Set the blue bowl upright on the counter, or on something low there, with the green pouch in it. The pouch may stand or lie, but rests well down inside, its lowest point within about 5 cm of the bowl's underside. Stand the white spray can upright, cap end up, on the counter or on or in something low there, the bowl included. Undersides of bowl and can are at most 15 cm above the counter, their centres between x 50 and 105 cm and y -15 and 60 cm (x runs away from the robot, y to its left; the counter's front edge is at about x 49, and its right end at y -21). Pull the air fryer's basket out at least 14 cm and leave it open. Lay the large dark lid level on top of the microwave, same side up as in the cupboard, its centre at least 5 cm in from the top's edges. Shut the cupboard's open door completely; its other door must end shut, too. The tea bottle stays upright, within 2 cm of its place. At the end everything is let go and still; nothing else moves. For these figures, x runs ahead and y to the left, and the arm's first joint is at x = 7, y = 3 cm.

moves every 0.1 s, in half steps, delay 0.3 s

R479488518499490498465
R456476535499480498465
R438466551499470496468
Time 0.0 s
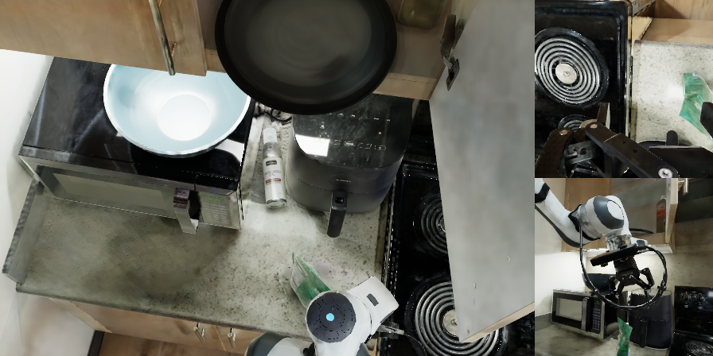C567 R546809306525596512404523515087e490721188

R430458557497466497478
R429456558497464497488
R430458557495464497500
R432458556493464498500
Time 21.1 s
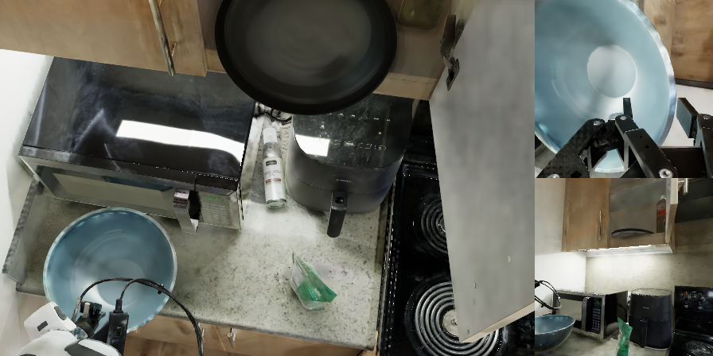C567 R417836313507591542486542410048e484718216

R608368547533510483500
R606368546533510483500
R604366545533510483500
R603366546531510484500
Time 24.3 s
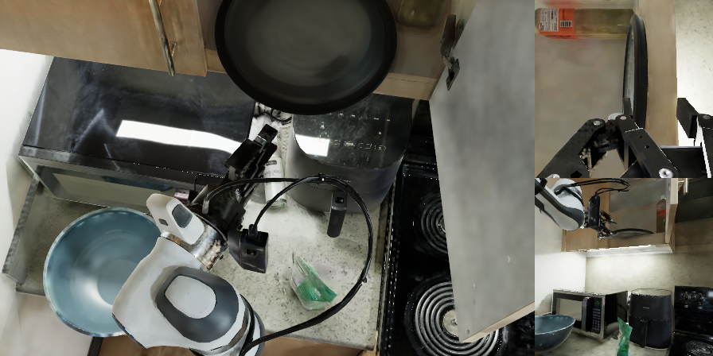C567 R504719364555500584500600500048e476721196

hold
hold
R502500496
R502500496
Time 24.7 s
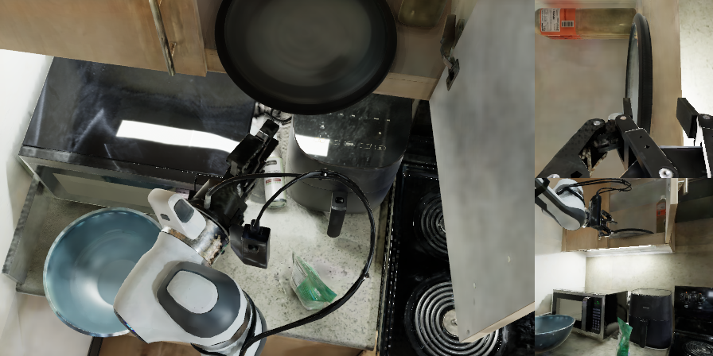C567 R504719365555500584499600500048e477720197

R502500496
R502500496
R502500496
R502500496
R500500497
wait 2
R513500518
R527500538
R527500538
R530500551
R528500555
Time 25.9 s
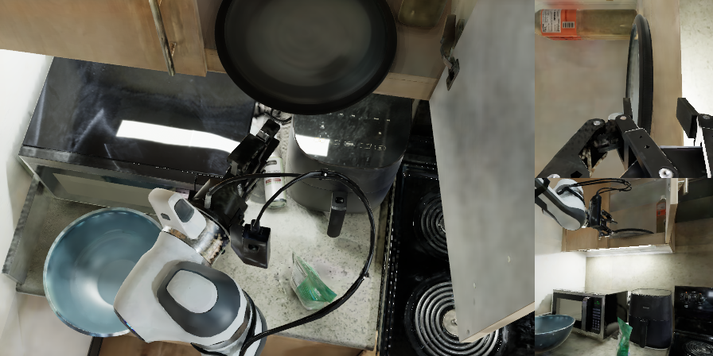C567 R505719365556500583500600500048e477720199

R527498556
R524498553
R518498545
R514500541
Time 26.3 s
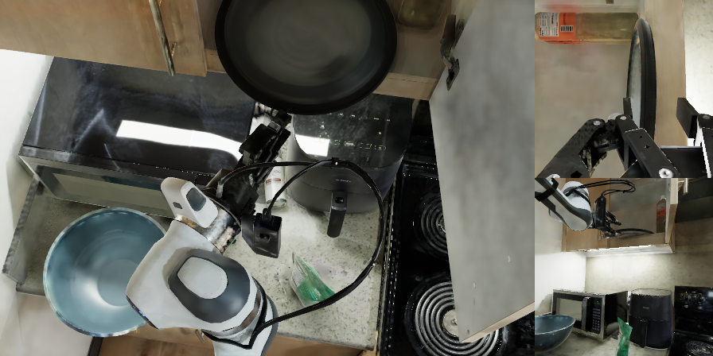C567 R510719370556499583501600500048e479719203

R511500535
R512500532
R512500532
R513500531
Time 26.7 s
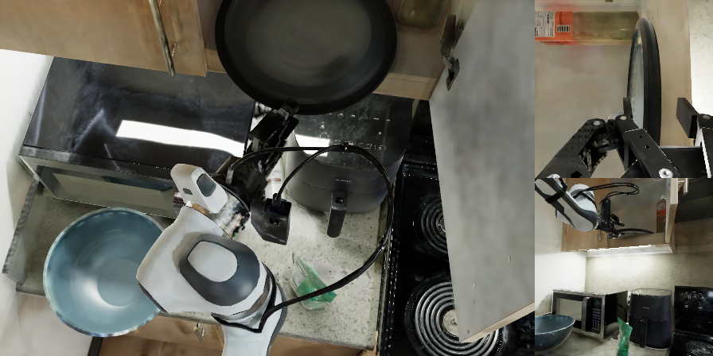C567 R513719375556500583500600500048e481718208

R512500529
R508502525
R504502520
R503502516
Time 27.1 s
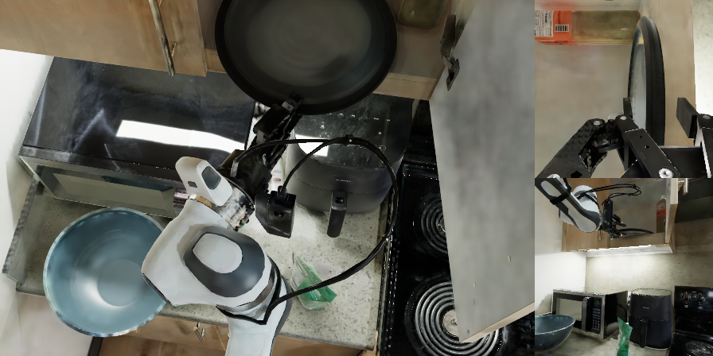C567 R514718377556500583500600500048e482718210

R500502513
R500502513
R501502510
R499502508
